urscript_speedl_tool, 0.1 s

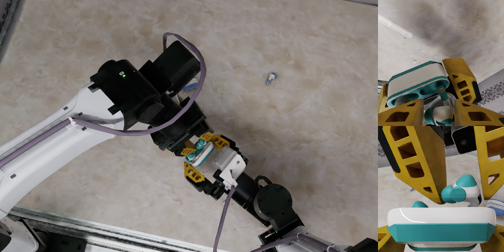R 16 660 107, -76 12 64, 65 0 76, 59. L 15 620 123, 51 83 -22, 77 -32 56, 22. Camera 779, -1 97 24, 100 1 0

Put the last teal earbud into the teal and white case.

speedl(in_tool([0.000, 0.000, 0.000, 0.00, 0.00, 0.00]), a=5) # right
rq_move(121) # right
speedl(in_tool([0.010, -0.006, 0.009, 0.00, 0.00, 0.00]), a=5) # left
rq_move(204) # left
